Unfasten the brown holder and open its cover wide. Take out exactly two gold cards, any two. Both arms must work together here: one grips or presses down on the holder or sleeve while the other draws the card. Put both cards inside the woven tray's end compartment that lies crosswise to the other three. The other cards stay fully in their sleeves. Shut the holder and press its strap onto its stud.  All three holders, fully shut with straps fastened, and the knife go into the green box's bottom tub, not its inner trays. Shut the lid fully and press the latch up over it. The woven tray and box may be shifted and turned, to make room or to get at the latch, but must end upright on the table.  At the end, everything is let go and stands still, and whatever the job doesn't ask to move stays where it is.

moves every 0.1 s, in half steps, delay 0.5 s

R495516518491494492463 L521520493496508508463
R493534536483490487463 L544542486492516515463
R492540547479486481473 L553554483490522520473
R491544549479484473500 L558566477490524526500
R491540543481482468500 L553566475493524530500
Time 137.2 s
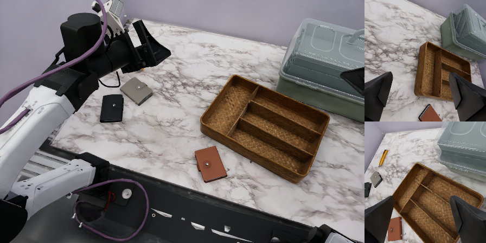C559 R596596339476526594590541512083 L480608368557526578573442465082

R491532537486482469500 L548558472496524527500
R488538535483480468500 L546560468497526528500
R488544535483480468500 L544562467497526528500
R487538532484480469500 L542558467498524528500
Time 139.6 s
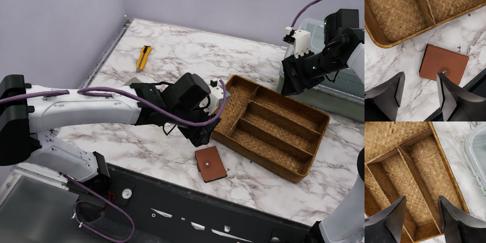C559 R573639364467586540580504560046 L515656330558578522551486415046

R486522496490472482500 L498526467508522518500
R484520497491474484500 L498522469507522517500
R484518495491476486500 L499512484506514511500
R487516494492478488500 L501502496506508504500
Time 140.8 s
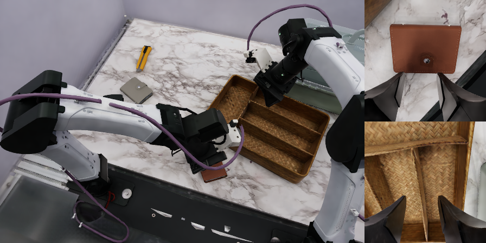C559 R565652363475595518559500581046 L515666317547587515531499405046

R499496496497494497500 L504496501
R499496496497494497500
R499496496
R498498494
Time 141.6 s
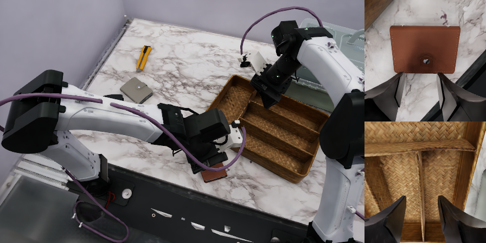C559 R564654363478597514553500585046 L515666317546587515529501404046

hold
hold
R502520499 L509510495
R501540497 L515520489500504500500
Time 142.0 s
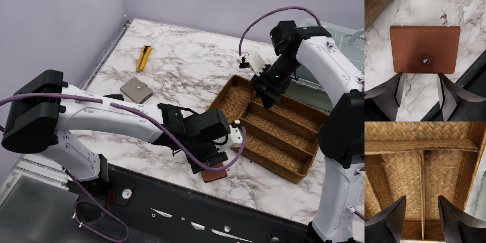C559 R564654362478597512551501586046 L515666317546587515529501404046

R501542497 L516518491
R501546497 L517512493
R502538506505502503500 L514506498500500494500
R501536508507502502500 L515504499499500492500
R501534504 L510508499
R502528506505502503500 L508510498
R502524506 L504512499
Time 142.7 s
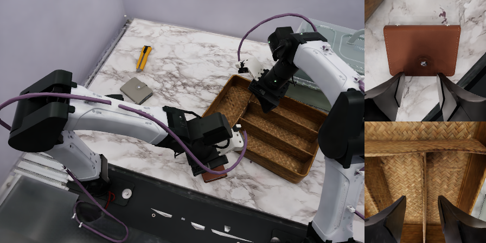C559 R564659361479597509551503586046 L516669316544589514528501404046

R502522506 L499514498
R501524504 L497516499
R502522499 L497514497
R502518499 L495520497
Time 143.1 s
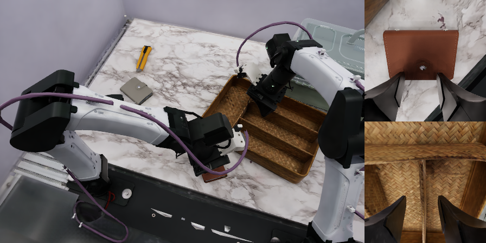C559 R564665361478597510551503586046 L517669317546588514528501404046

R503516497 L493524498
R503514497 L493524498
R503514497 L491522497
R503512495 L491520497
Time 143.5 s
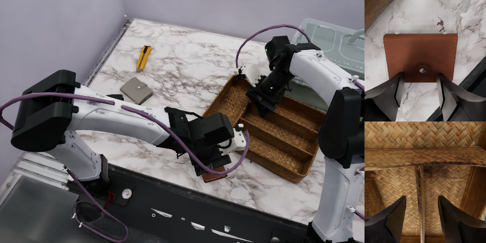C559 R564666362478597512552501586046 L518669317547587514528501404046

R501510496 L491518497
R499504498 L489518497
L489518497
R497496503 L491514497
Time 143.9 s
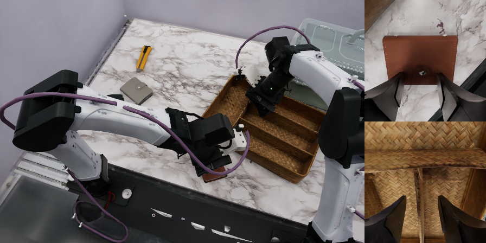C559 R563667362478597512552501586046 L519670317547587514528501404046

R498496501 L495510497
L495508497
R497496499 L495508497
R497498499500500500494 L495508497501500502494
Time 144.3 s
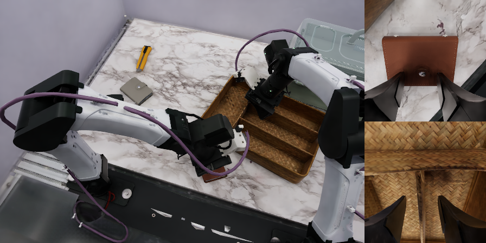C559 R564669362478597512552501586046 L518671317547587514528501404046

R497498499500500500494 L495506497501500502494
R497498499500500500489 L495506497501500502489
R500498500500500500489 L493506498499500503489
R500498500500500500489 L493506498499500503489
R500498500500500500489 L491506499499498504489
R499498498500500500489 L491506499499498504489
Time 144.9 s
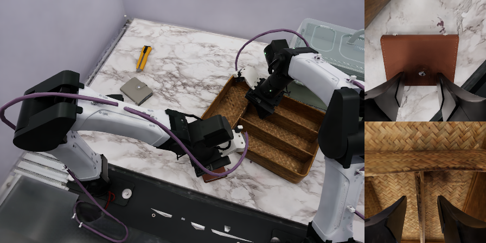C559 R563669362478597512552501586041 L518671317548587514528500404041

R500498500500500500489 L491506499499500504489
R500498500500500500489 L489506499499500504489
R500498500500500500490 L489506499499500504489
R500498500500500500492 L489506497499500504489
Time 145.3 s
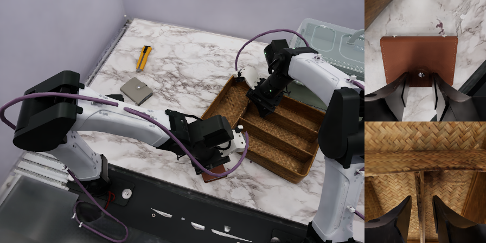C559 R563669362478597512552501586028 L519671316548586514528500404030

R500498500500500500494 L489506499499500504490
R500498500500500500495 L491506497499500504494
L491506497499500504494
L491506497499500504494
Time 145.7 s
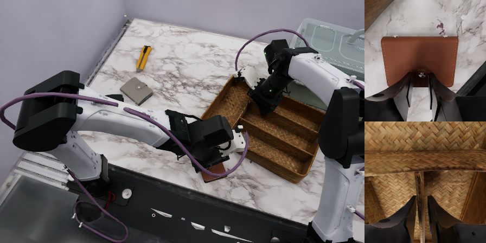C559 R563669362478597512552501586011 L519671317548586515528501404020

R517482493 L489494497497500505481
R531466484500498500497 L489482497
R555466469500494500497 L475480506497506505490
R578468454500492500497 L461478515499510504490
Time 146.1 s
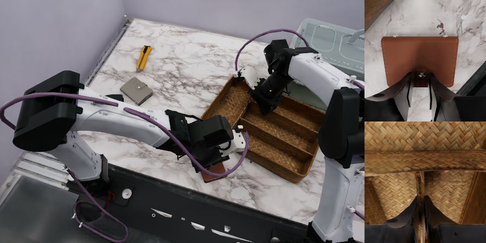C559 R563669362478597512552501586005 L519671317548586515528501404019

R586468447502492499497 L453478517499514504490
R583470446504490501497 L448478521499516503490
R575472446504486501497 L450480522500520500490
R564474452507486502497 L456480520499522498490
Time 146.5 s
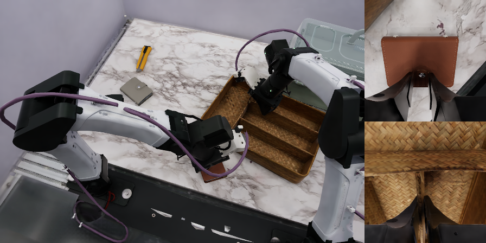C559 R565668361478597511551502586004 L519671317548586515528501404019

R566476451507486502497 L458480520499524496490
R567476449507486502497 L458480520499524496490
R564478450508486499497 L461480517498524494490
R564478446508484499497 L461480517498526494490
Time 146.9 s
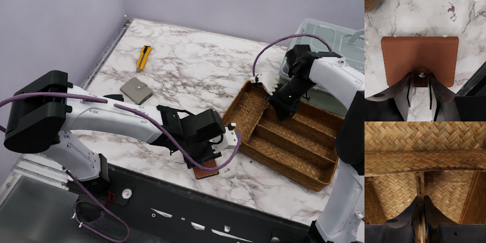C559 R579667353478597509550504586004 L511670320546588513524502403019

R564480444506484500497 L461480517498526494490
R560480445506484500497 L464480514496526495490
R563482442506486500497 L463480514496526495490
R561486434504484501497 L462480512496528495490
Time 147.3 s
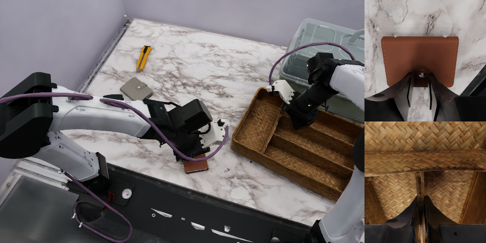C559 R589667344477597508547504588004 L504670325546588510517502402019

R555486436503484501497 L464482512498528492490
R556486433503484501497 L463482510498528492490
R554486428501484502497 L463482510498528492490
R550488427501484502497 L465482509496528493490
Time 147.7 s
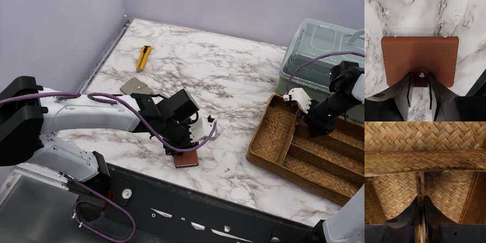C559 R600666336476597509544502590004 L498670329546589506510502401019

R547494424498486501497 L459482511496530493490
R540502430498484501497 L458482512495532491490
R526504445498486501497 L466480507495528491490
R513506462498488501497 L466480507498528492490
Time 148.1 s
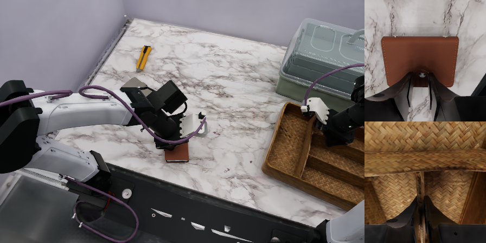C559 R610666328476597510541500591004 L491670333546589502502502400019

R501506479498490501497 L472478503498526492490
R496506487500492500497 L470478505496524493490
R499504490 L478478505496520495490
R499502490 L486482502496518495490
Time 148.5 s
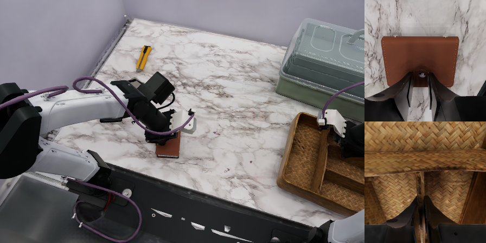C559 R618667319475596510538500593004 L483670337546589498494501400020

R499500492 L494486502496516493490
R499500492 L494488502496514493490
R499498492 L494490502496512495490
R499498492 L496498501497508497490
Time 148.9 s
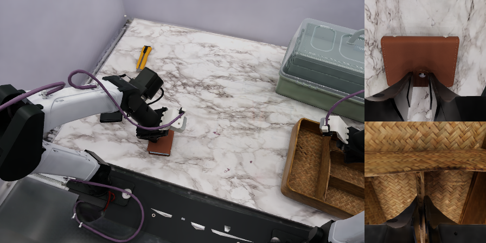C559 R618668317475596509535501594004 L479670339547588494486501401020

R499498492 L498504501497506499490
R498498494 L500506500
R499498496 L500506500
L498506501
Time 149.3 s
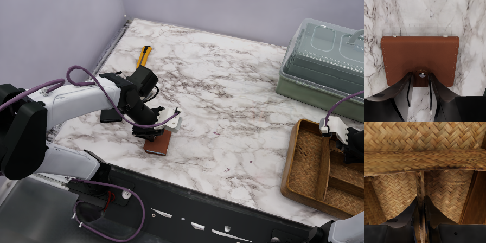C559 R618668317475596509535500594004 L477670339548587491480500402020

L498506501
L498506501
L498506501
L498506501
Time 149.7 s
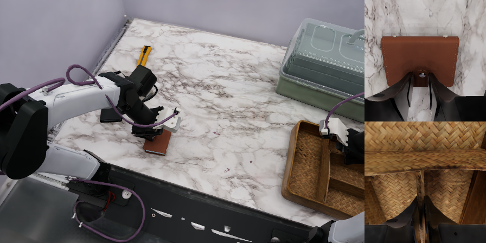C559 R618668316475596509533500594004 L477670339548587490480500402019

L498506501
L498506501
L498506501
R499500498498502501519 L498506501
R499498498498502501519 L498506501
R499500498498502501517 L498506501
L498506501
R503504501 L498506501
R503504501 L498506501
R503504503 L498506501
R503504503 L498506501
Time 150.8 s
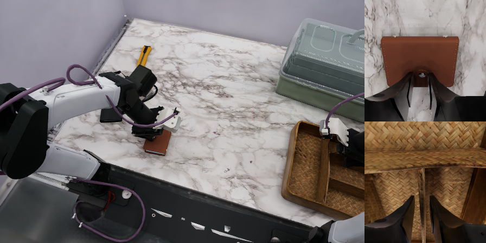C559 R618668316475596509533500594022 L477670339548587490479500402019

R503504503 L498506501
R503468503 L498506501
R503432503 L498506501
R495394512500504500500 L498506501
R487374517503510501500 L498506501
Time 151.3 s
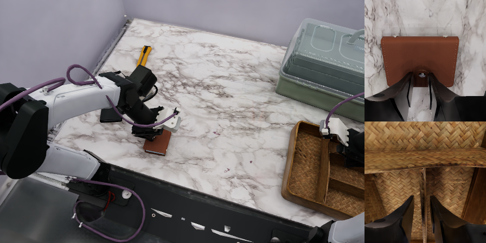C559 R618668315474596509534500594022 L477670339548587490479500402019

R446396541503528510500 L498506501
R409426563506544517500 L498506501
R369468582505556528500 L498506501
R354490594505566536500 L498506501
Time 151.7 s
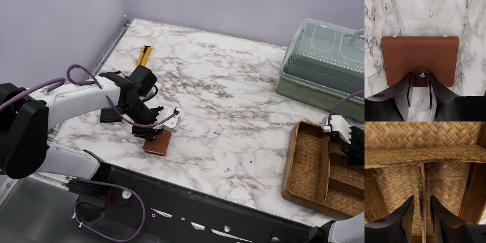C559 R619663317475596509534500594022 L477670339548587490479500402019

R352498594505570541500 L498506501
R351504597506570544500 L498506501
R343512593505566547500 L498506501
R338518590501564550500 L498506501
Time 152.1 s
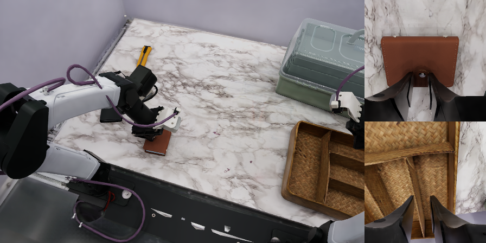C559 R611649325474595514547500588022 L477670339548587490479500402019

R331524576496560554500 L498506501
R329520570493558557500 L498506501
R326516552487552559500 L498506501
R322508541482546561500 L498506501
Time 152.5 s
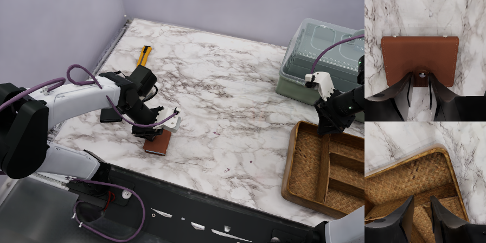C559 R589647337465590525571508570022 L477670339548587490479500402019

R318504529479540564500 L498506501
R316502524477538564500 L498506501
R315502512473534566500 L498506501
R317500505470532564500 L498506501
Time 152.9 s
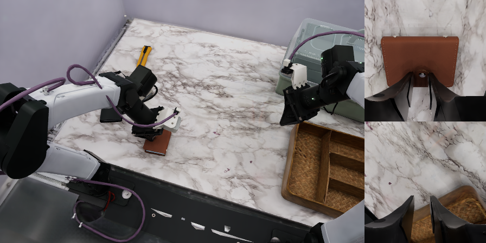C559 R566650345453583530583528549022 L477670339548587490479500402019

R320498491466526564500 L498506501
R324496477461522563500 L498506501
R334510468459518562500 L498506501
R342524461458514560500 L498506501
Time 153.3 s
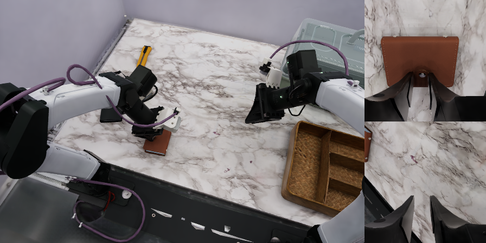C559 R545651346441575530580551530022 L477670339548587490479500402019

R363532479471510547500 L498506501
R381530496484506535500 L498506501
R397510521500504525500 L498506501
R407498530508502518500 L498506501
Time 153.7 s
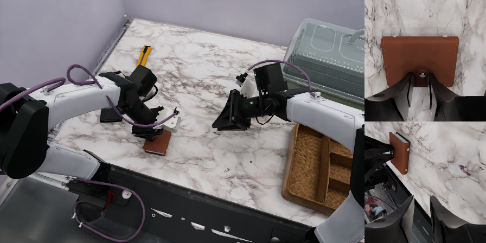C559 R518654342425562523565576504022 L477670339548587490479500402019

R409492536513502515500 L498506501
R407490543518502511500 L498506501
R431490535518504509500 L498506501
R456492527517504507500 L498506501
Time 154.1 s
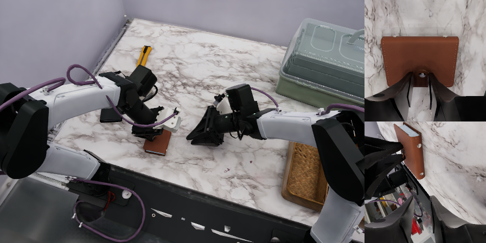C559 R502664337418555515553583485022 L477670339548587490479500402019

R476490523514504506500 L498506501
R482488523514502506500 L498506501
R484490522514502506500 L498506501
R483488520514502506500 L498506501
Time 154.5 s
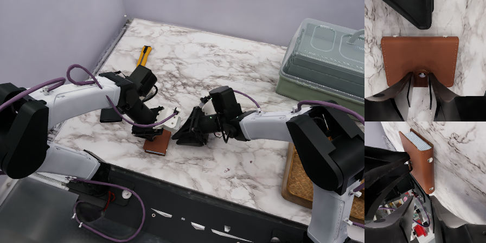C559 R491666339416552514550585485022 L477670339548587490479500402019

R485490518514502506500 L498506501
R487490513512500505500 L498506501
R490490507509500503500 L498506501
R494494502 L498506501
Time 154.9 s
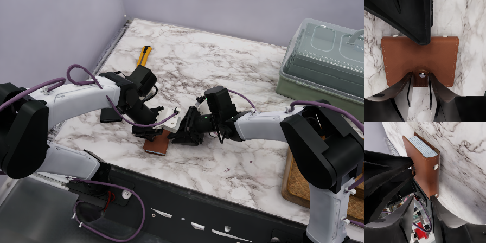C559 R490666340416552515549586485022 L477670339548587490479500402019

L498506501
L498506501
R503502497 L498506501
R503502497 L498506501
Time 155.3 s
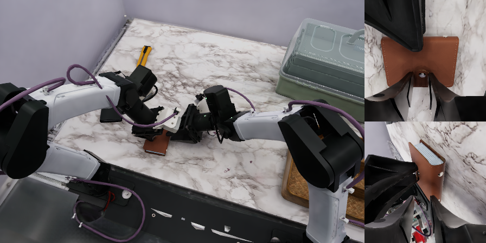C559 R488665342415549519548587488022 L477670339548587490479500402019

R486506496497498499478 L498498501497504499527
R472510497497498499478 L498490501497504499527
R470520497497498499487 L498490501497504499525
R478528497 L494492487492502502500
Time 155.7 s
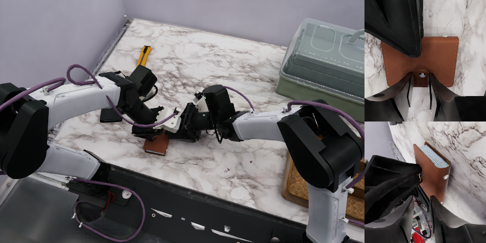C559 R488664342415548520547588490022 L477670339548587490479500402019

R490534501 L487486485490502503500
R498530507 L481480485490500503500
R498520507 L479478486490500503500
R498510507 L481478487492500502500
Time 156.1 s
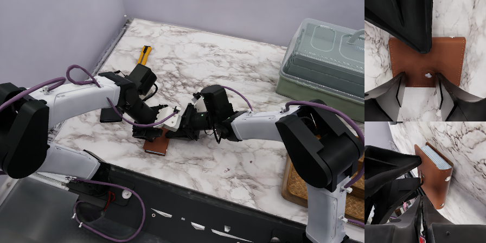C559 R484665342414548519547588491000 L477670342550586493479504402044

R499510504 L491478490
R501510502 L496482493
R501510502 L500486500
R503510501 L500492500
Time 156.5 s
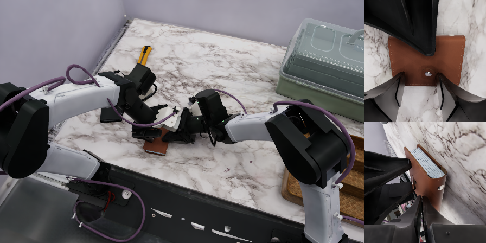C559 R483669341415549518548587491000 L476670341549587492479503402044

R503510501 L502496499
R503510501 L501502497
R502510499 L501506497
R502510499 L502506499
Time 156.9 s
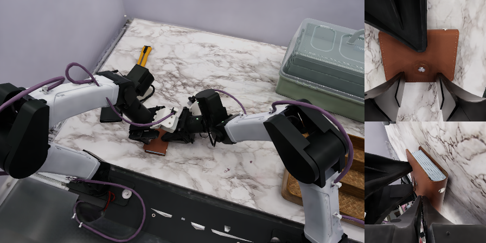C559 R483669342414548519547588491000 L474671340547588489479500402045

R504510499 L501506497
R504508499 L502506499
R504508499 L502506499
R503508497 L502504499
R503508497 L502506499
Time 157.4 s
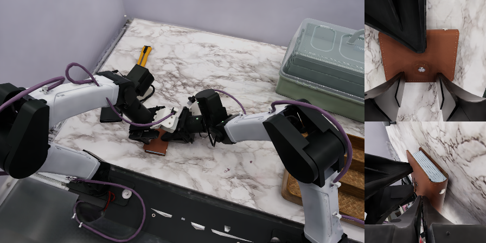C559 R483669342414548519547588491000 L474671340547587489479500402045

R503508497 L501506497
R503508497 L501506497
R503508497 L501506497499500496495
R503508497 L502506499499500496495
R503508497 L501506497499500496495
R503508497 L501506497497500497491
R503508497 L501506496497500497495
R503508497 L501506497497500497491
R503508497 L501506497497500499491
R503506497 L501506497497500499495
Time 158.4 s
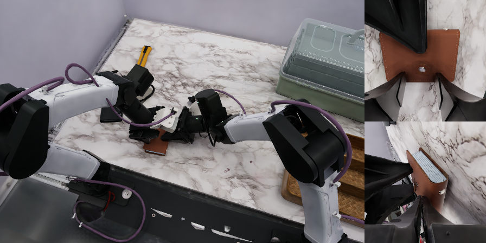C559 R483669342414547519547588491000 L475671340548587490479500402042

R503506497 L501506497497502499491
R503506495 L501506497497502499491
R503508495 L501506497497500499495
R503506495 L501506497497502499491
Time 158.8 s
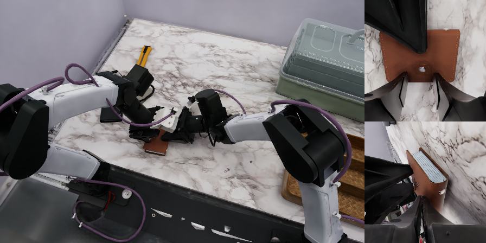C559 R483669342414547519547588491000 L474671340548587490479500402032

R503506497 L501506497497500499491
R503508497 L500506500497500499495
R503508497 L501506497497500499491
R503506497 L501506497497500499495
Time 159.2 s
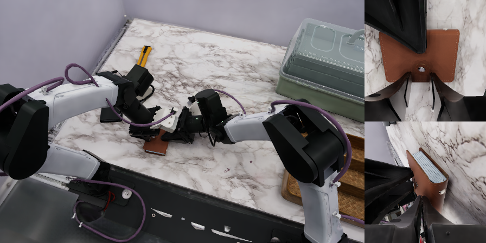C559 R483669342414547518546588491000 L474671340548587490479500402025

R503506497 L501506497497502499495
R503506497 L499506498497500499495
R503506497 L499506498497500499506
R503506495 L501506497
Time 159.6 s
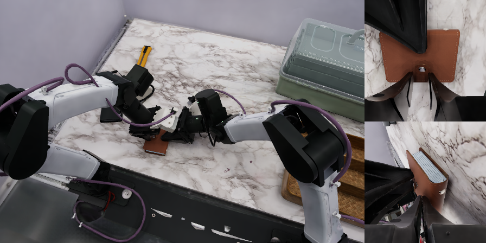C559 R483669342414547518546588491000 L474671340548587490479500402020

R503506495 L501506497
R503506495 L501506497
R503506497 L501506497
R503506497 L501506497
R503506497 L501506497
R503506497 L497500499495502485500
R503506497 L494492500491500471500
R503506497 L489488499488502458500
R503506497 L487484500489504453500
R503506497 L484484501492504456500
R503506495 L483484499493506460500
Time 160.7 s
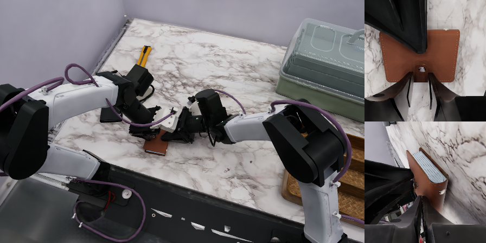C559 R483669342414547518546588491000 L474671340548587490479500402020

R503508495 L485484499496506468500
R503508495 L484486497497506472500
R503506497 L482488497498506473500
R503506497 L481488500500504479500
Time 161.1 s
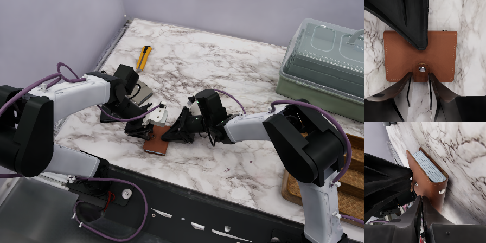C559 R483669342414547519546588491000 L473670340566573486481498402020

R503506497 L484488501500504487500
R503506497 L487490500
R503506497 L487490500
R503506497 L487492500500504506500
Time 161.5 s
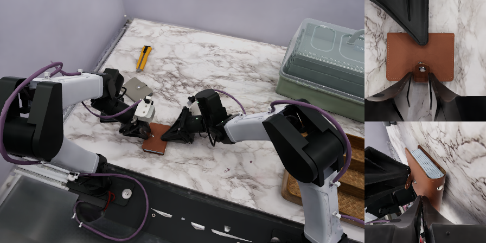C559 R483669342414547519546588491000 L471669341577562484481499402020

R503506497 L487492500498502507500
R503506495 L487492500497502505500
R503506497 L487492500496500506500
R503506497 L489492499496500506500
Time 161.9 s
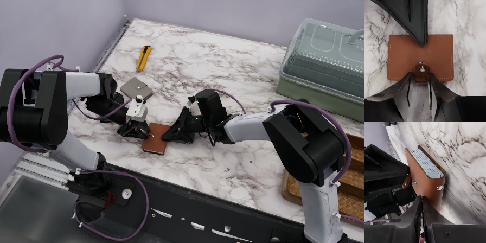C559 R483669342414547519546588491000 L471669341583554484480501402020

R503506497 L492492501496498506500
R503506497 L496494499
R503506497 L497496499
R503506497 L497496499
